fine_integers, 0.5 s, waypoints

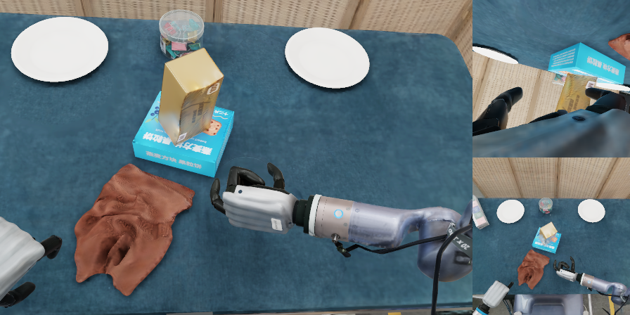R 365 -86 115, 89 5 -46, -17 96 -23, 83, tips 1 82 133, -7 150 145, -15 78 92, -30 79 75, -45 80 65. L 203 214 105, 15 -30 -94, 82 -50 29, 39, tips -4 94 120, 12 126 146, 15 82 86, 30 78 74, 46 79 67. Camera -10 7 733, 55 -11 -83, -3 -99 10
36511,-8641,11503,-3271,20269,-1319,8261,104,8227,13337,-740,14978,14455,-1461,7779,9220,-2982,7911,7527,-4468,8028,6498,20340,21436,10524,24590,13438,-129,3878,-370,9359,12041,1180,12649,14554,1484,8198,8590,2988,7806,7380,4638,7944,6739

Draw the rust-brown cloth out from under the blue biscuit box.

36490,-8696,11462,-3353,20236,-1305,8080,95,8170,13385,-735,15028,14447,-1461,7779,9220,-2982,7911,7526,-4468,8028,6498,20426,21200,10801,24585,13336,-86,4541,-373,9370,12020,1181,12637,14552,1484,8198,8590,2987,7806,7380,4639,7944,6742
